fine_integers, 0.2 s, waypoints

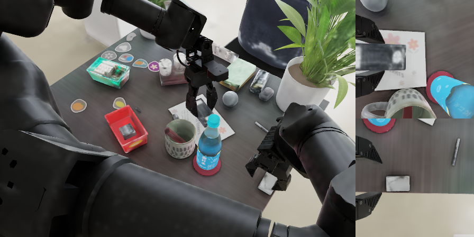R 398 -369 89, 17 2 -99, 12 -99 0, 56. L 489 -68 49, -7 -24 -97, -96 29 0, 53. Camera -5 -427 790, 44 42 -79, 70 -72 0
39770,-36869,8862,-31109,-1885,-2633,5618,48864,-6823,4928,17424,-23523,2259,5269

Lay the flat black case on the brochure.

40961,-37269,8668,-31070,-1744,-2726,5690,49025,-6896,4014,17467,-23492,2303,1164
